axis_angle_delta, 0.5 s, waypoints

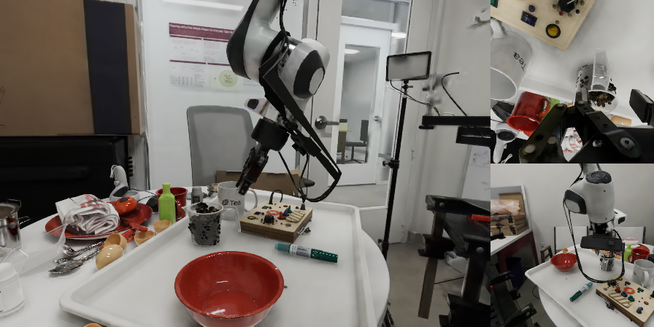R 594 -65 138, 41 18 -89, -43 90 -1, 51. Camera 344 485 306, 39 -90 -18, -92 -40 2

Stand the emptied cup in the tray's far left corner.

position: 1.3 0.0 -4.0; rotation: 0.38 -0.89 0.26 1.2; gripper: 5.2
